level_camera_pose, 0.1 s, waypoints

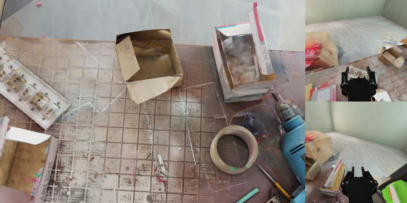R 322 729 381, -19 31 93, 96 -17 24, 28. L -326 736 351, 30 56 77, 94 -2 -35, 70. Camera 949, 0 95 31, 100 0 0
R581682345481531593596483524028 L419684338530556577594498465070

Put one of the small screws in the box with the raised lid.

R573685340481537591590469531018
